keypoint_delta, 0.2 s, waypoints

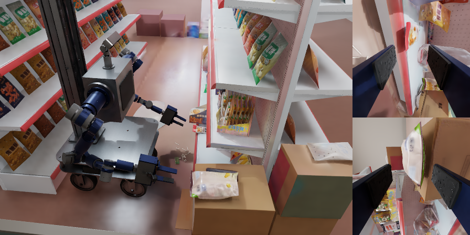R -17 934 872, 97 23 -6, -23 97 1, 58. L 55 1213 1702, 90 40 -18, 40 -91 -8, 45. Head 0 48. Camera 1288, 0 56 83, 100 0 0

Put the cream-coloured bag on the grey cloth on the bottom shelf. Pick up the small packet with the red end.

R531525502495516501505479500 L518537503500480497516476502
